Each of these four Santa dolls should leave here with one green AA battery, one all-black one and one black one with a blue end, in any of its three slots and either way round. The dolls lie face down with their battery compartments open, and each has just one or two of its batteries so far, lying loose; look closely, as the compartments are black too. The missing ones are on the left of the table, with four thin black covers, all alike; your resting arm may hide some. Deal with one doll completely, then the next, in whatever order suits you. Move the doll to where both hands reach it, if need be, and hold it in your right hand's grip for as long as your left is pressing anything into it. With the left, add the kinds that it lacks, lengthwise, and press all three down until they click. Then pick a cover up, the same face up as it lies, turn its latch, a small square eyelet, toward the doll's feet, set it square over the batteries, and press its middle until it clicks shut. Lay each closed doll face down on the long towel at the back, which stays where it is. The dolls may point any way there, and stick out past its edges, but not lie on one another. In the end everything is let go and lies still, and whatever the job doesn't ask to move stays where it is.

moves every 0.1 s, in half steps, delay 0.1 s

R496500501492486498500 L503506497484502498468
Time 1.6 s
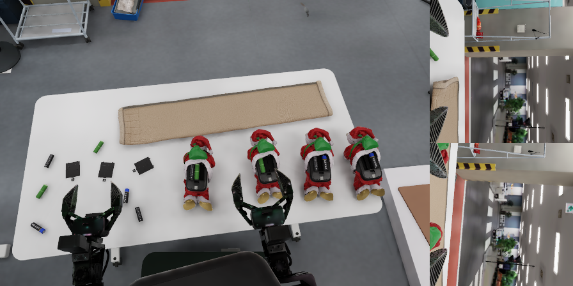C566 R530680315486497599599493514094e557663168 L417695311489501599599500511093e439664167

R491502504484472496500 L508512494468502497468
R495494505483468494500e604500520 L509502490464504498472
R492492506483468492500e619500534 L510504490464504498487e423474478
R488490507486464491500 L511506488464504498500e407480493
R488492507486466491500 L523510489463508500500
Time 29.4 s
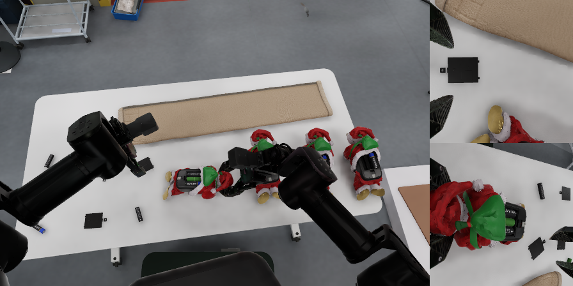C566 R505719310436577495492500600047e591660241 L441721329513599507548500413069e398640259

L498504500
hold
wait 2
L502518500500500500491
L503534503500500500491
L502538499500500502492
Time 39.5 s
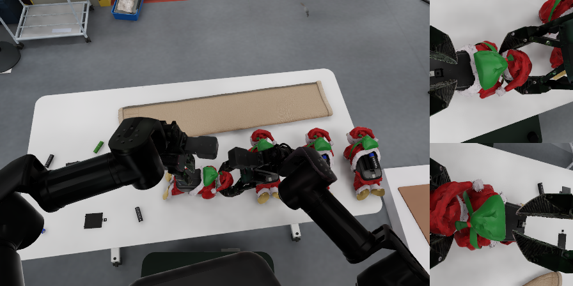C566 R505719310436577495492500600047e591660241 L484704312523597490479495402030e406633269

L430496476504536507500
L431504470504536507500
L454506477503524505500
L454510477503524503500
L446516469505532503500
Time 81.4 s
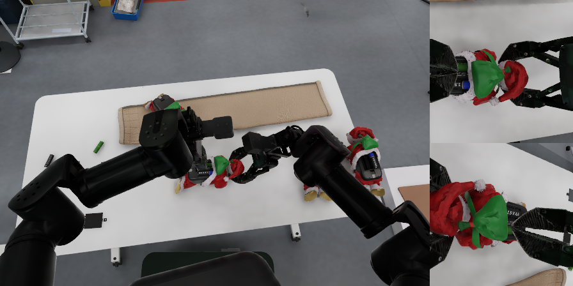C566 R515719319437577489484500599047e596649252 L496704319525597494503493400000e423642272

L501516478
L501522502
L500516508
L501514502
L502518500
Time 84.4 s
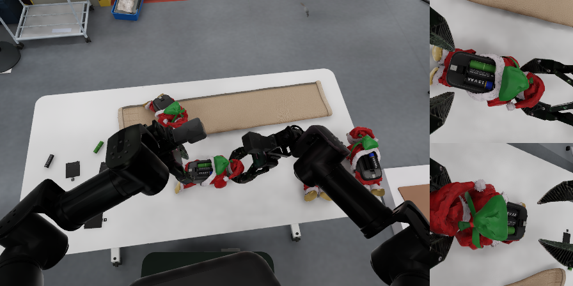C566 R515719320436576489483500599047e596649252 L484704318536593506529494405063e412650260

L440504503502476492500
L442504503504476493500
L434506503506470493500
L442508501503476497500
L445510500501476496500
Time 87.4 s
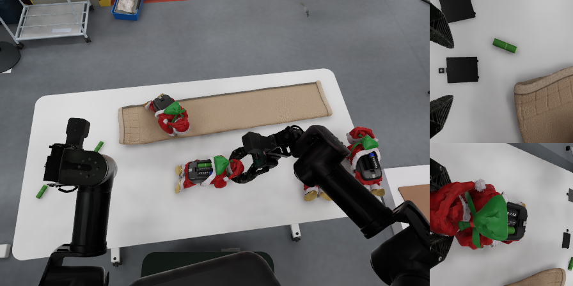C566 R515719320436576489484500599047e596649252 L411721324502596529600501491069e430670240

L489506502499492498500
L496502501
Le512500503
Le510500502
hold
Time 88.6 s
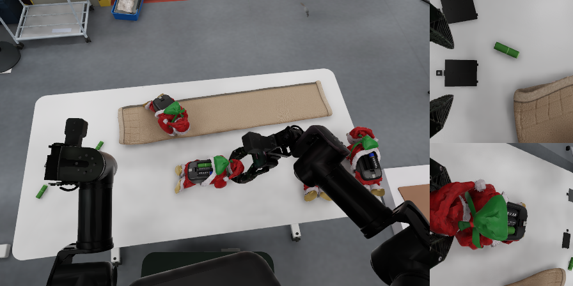C566 R515719320436576489484500599047e596649252 L409725325501596528600500495063e435670242

L503530503
L502524500
L502522499
L502518499
L503516497
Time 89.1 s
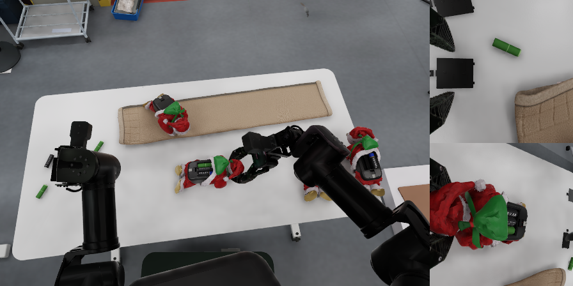C566 R515719320436576489484500599047e596649252 L409730326501596528600501495060e438670242

L503512497e490500498
L501510496e488500497
L497504497498502501476
L500502500498502500476
L500502500500500500481
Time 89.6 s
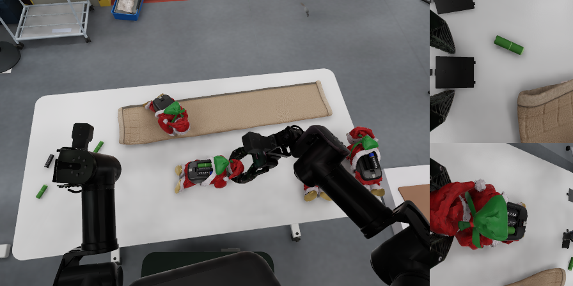C566 R515719320436576489484500599047e596649252 L410732326501596528600500495050e437671241

L501506494500500500490
L501506494498500500490
L501506494498500500490
L501506496
L501506496
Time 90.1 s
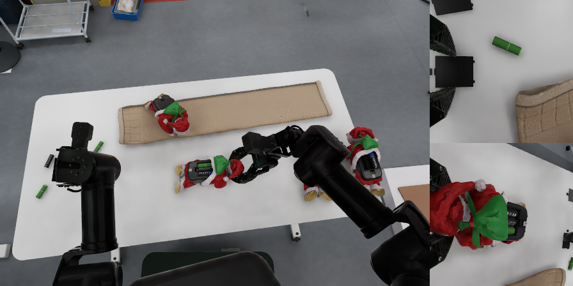C566 R515719320436576489484500599047e596649252 L409732326501596528600500495046e436671240

L505490495507514497490
L507474496513528497490
L509456496517534498490
L516444500519534496490
L531442497517534496490e445506452
L540442497515534495490e440500457
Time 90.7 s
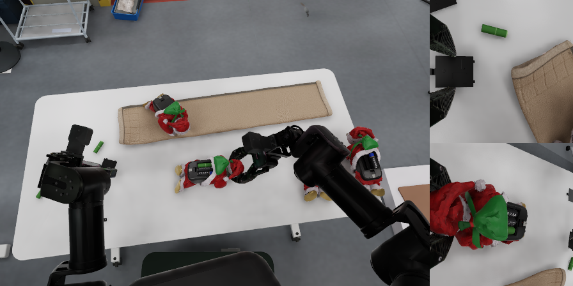C566 R515719320436576489484500599047e596649252 L415722325516591538594497467046e430674230

L548448495513538495490
L557454495513538495490
L559458495510536494490
L563460496508538494490e449486490
L564466496507538496490e442482501
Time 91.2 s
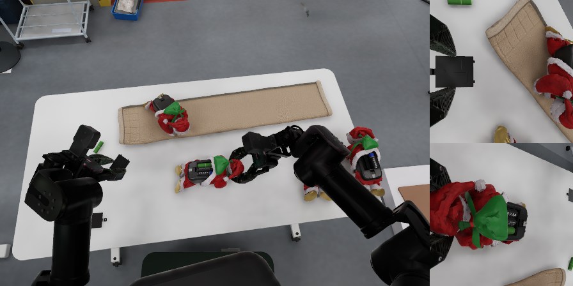C566 R515719320436576489484500599047e596649252 L429712324534586538580496440046e421673225

L561470494504538499490
L569474495502540500490
L568472497502540500490
L570476498500540502490e462472540
L570480498497540503490e457464552
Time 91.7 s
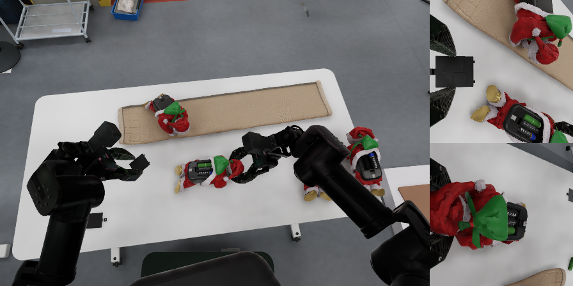C566 R515719320436576489484500599047e596649252 L449705321549584523551494414046e412669229

L566482499498540510490
L566486497498536510490
L543490500499522506490
L536492502499520504490e479470538
L539494501499522506490e476464544
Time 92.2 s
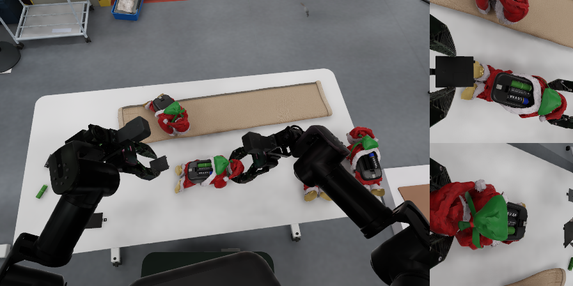C566 R515719320436576489484500599047e596649252 L462703320548587508529493404046e408663239

L530494503500522508490
L527494500501516506490
L523496499501514504490
L523496499501514504490e487474528
L518498500499512504490e483470529
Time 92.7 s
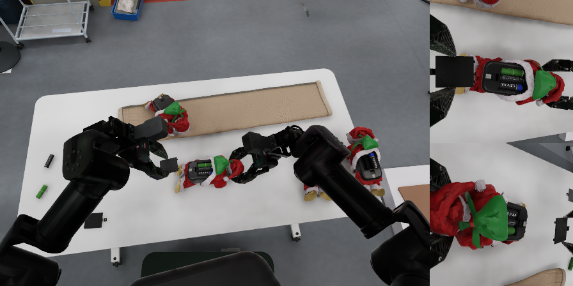C566 R515719320436576489484500599047e596649252 L470703319545589499513492401046e406658247

L509498504501512506490
L514498503501512504490
L516498502501512502490
L514496501501510502490e493478521
L508496500e490480516
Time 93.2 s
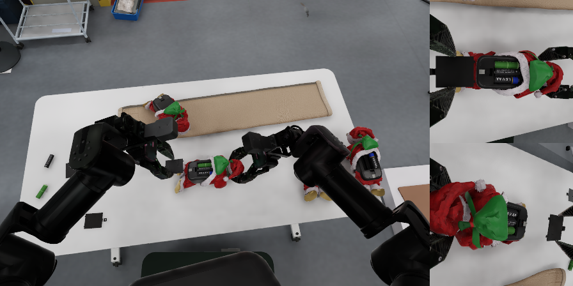C566 R515719320436576489484500599047e596649252 L473703319542590494504492400046e405654252

L499496506
L501496502
L501496502
L501496502
L501496502
hold
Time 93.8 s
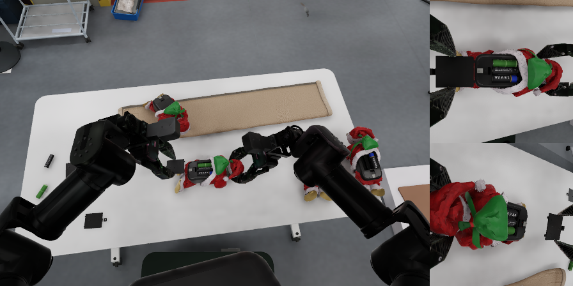C566 R515719320436576489484500599047e596649252 L473703319541591495503493400046e405652254

hold
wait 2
L520496503
L542492504
L566492501
L574494501
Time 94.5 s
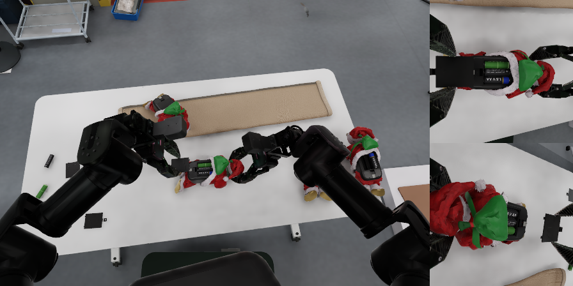C566 R515719320436576489484500599047e596649252 L478702320541591496504494400046e408652256

L551498500e522488528
L539504499e515486522
L536508504
L541514499
L533516499
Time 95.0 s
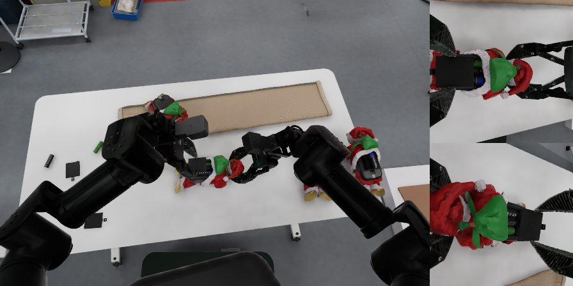C566 R515719320436576489484500599047e596649252 L492703320541591495503493400046e415651261

L519516498
L515514497
L509514496
L509514496
L507510497
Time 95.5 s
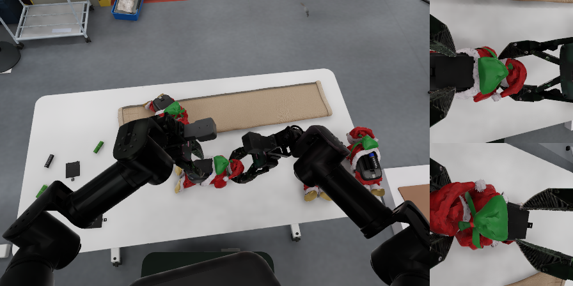C566 R515719320436576489484500599047e596649252 L495706320541591495503494400046e418652262

L505508497
L502506499
L503504497
L502502499498502500514
L502502499498502500508
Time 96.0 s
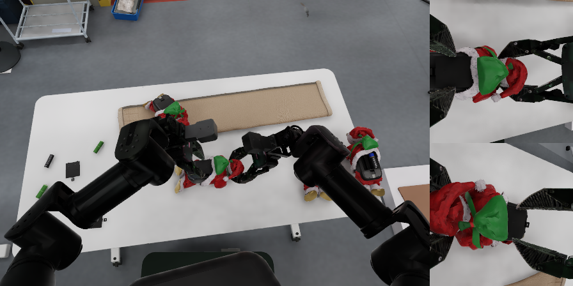C566 R515719320436576489484500599047e596649252 L495707320541591495503493400047e419653261

L502502499498500500506
L505500497
hold
hold
hold
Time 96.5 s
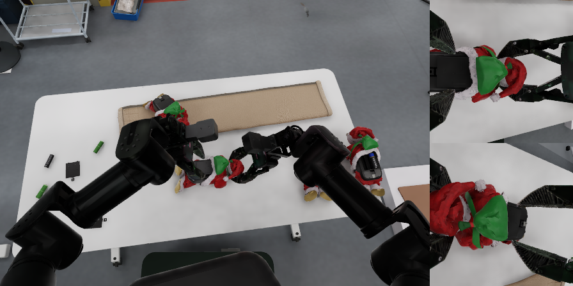C566 R515719320436576489484500599047e596649252 L495707320541591494503493400054e419652262

hold
L498494500
L498488500
L500488502502500509460
L499490504502502519460
L506490501501504523460e522454546
L505490505500504525473e526448549
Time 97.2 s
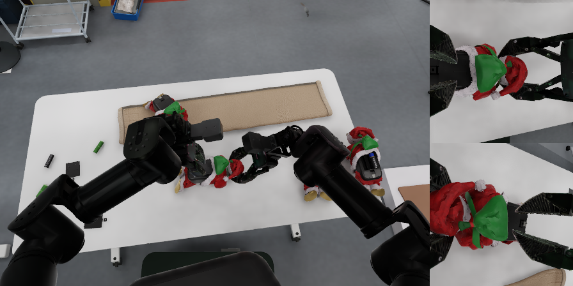C566 R515719320436576489484500599047e596649252 L495705319534594493503492400020e421650265

L500494508503502515485
L501500506
L498512501
L500520500
L500520500
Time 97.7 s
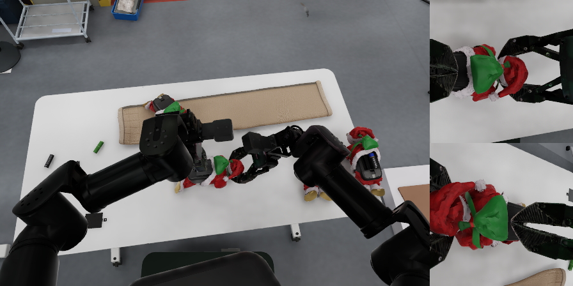C566 R515719320436576489484500599047e596649252 L496706320526596494502493400000e424644270

L502516500
L502522499e502500500
L502526499e502502499
R498496500 L500530498
R498496500 L503534497
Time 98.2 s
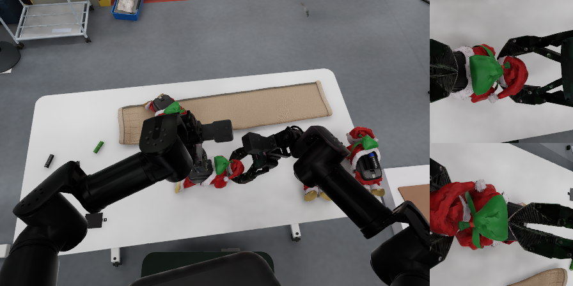C566 R515719320437577489484500599047e596649252 L496707320527596493503492400000e424645270

R498496500 L503534497
R498496500 L501526494
L500500500500500500500
L500500500
L498504501
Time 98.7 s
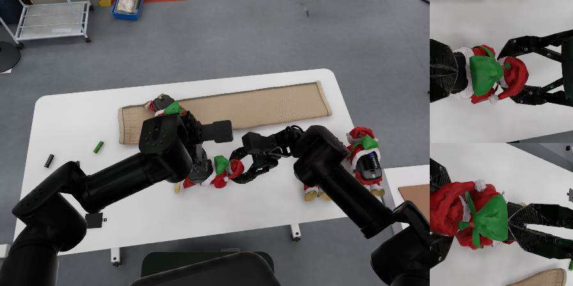C566 R515719319437577489484500599047e596649252 L496707321527596494502494400000e424645270

hold
hold
hold
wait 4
L480488499502500500539
L457478498502500500539
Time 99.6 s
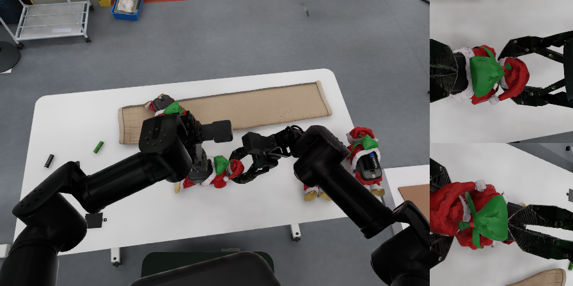C566 R515719319437576489484500599047e596649252 L496707320527596494502493400003e422645270

L436478500502500500532
L431484498500500500514
L437492496
R504488501 L438496494
R508476502500504500490 L432498491
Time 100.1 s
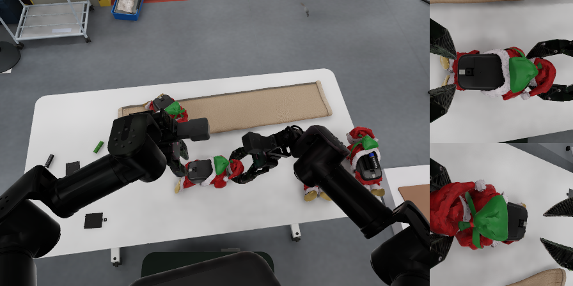C566 R515718319437577489484500599047e597649252 L479703319526596494502493400038e409642265

R510470502 L432500492
R521466505502510500490 L432502492500490500500
R533464508500516502490 L430502492502482500500e448490465
R541464509500516500490 L432504492502480500500e453490464
R542472512500520500490 L432504492502482500500
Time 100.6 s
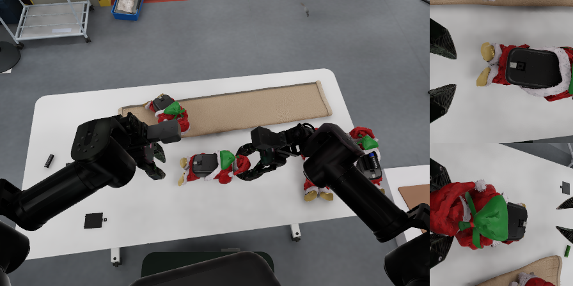C566 R521710321436576496494500600047e602646249 L461703318527596498512494401038e396640257

R544476514500524502490 L430506492500480498500
R546482513500524500490 L432506492500480498500
R540488513500524500490 L432506492502480500500
R535494516500524500490 L430508492502480500500
R533498516500522500490 L432508492502480500500
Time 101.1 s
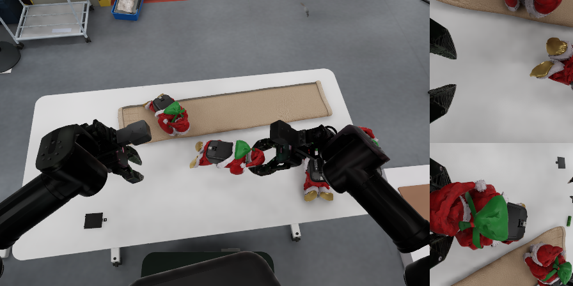C566 R530706325435576509514500599047e608644243 L446704316527596503527495404038e388640248

R527498518500524502490 L430508492502480500500
R522498521500526502490 L430508490500480500500
R520500521500522500490 L430510490500480500500
R511500525500522500490 L430510492502480500500
R501498531500524502490 L428510492502480500500
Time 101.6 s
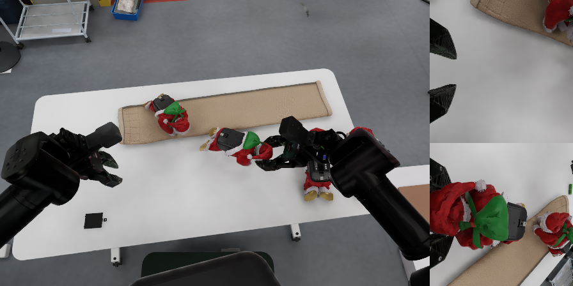C566 R537706331439576523535500594047e609645240 L429706314526596509544496410038e381638238

R495496530500524502490 L432510491500480500500
R488496536502524500490 L430512490500480502500
R476496542501524502490 L426512491501478502500
R470496540500522502490 L428512492502480500500
R465496545500520502490 L427512489500480500500
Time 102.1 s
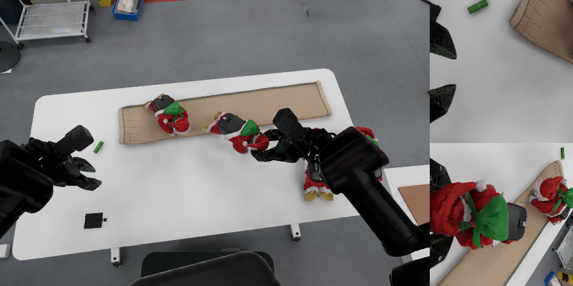C566 R534706340445575536555500584047e603650243 L412708312524596514559497419038e377637228

R457494552501520502490 L424512491500478502500
R455494551501518502490 L428512492501480502500
R454496549502514500490 L429514490502480500500
R451496550502512500490 L427516489500478500500
R449498544500510502490 L429514490500480502500
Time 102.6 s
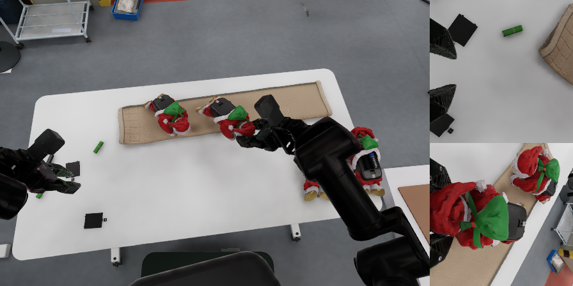C566 R524706352451575545568500574047e589655251 L394710310521596519572498431038e375636221

R452502540500508500490 L430514492500480502500
R456506541500508500490 L429516490500478500500
R457508537500506500490 L432516491502480500500
R464514531 L432518491502480500500
R472518522502502500490 L437518489500480500500
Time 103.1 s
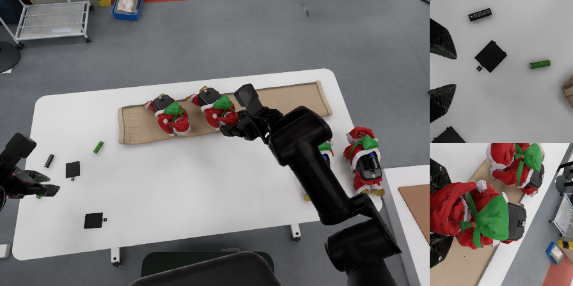C566 R512708362454574548572500569047e576656258 L377713308516596523583499444038e375637217

R482520516 L445516491500484500500
R487516513 L458512494500488500500
R492506508 L464512494500488502500
R497498503 L470512495501488502500
L476510497502490500500
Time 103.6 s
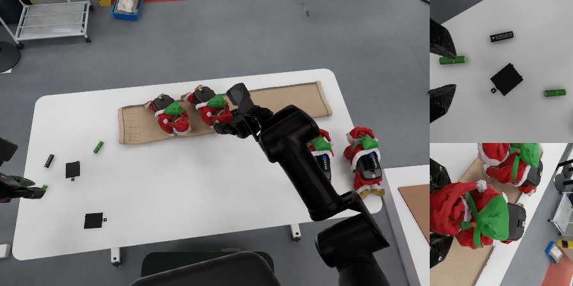C566 R508711365454574549573500568047e571656260 L365716307513596525589500455038e375638215

L481510495500492500500
L482510498500494500500
L484508498500494500500
L484508498500494502500
Re512494503 L484508498500492502500
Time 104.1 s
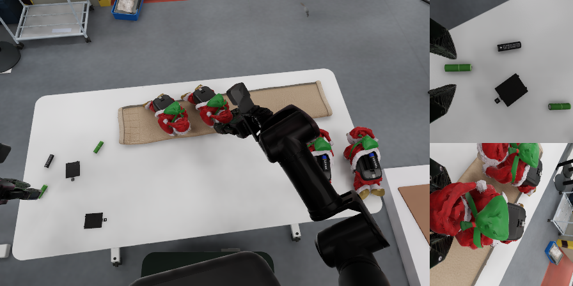C566 R508711365454574549573500568047e571656261 L361718306511596526592500460038e376639215

Re514492503 L490506500
L496504499
hold
hold
hold
hold
